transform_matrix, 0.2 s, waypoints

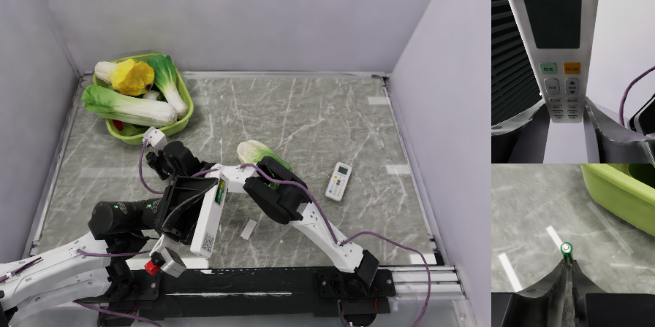R 366 268 32, 51 79 -33, 84 -55 -1, 9. L 86 46 402, -15 -85 50, -9 -49 -87, 35. Camera -186 11 961, 51 -3 -86, -2 -100 3
right matrix: 0.187 0.837 0.514 0.366 0.268 -0.547 0.793 0.268 0.945 -0.010 -0.327 0.032; gripper: 0.009
left matrix: -0.984 -0.088 -0.153 0.086 0.176 -0.488 -0.855 0.046 0.000 -0.868 0.496 0.402; gripper: 0.035

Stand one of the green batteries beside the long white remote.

right matrix: 0.214 0.841 0.497 0.367 0.261 -0.540 0.800 0.266 0.941 -0.042 -0.335 0.023; gripper: 0.002
left matrix: -0.984 -0.092 -0.152 0.087 0.178 -0.484 -0.857 0.044 0.005 -0.870 0.493 0.399; gripper: 0.000
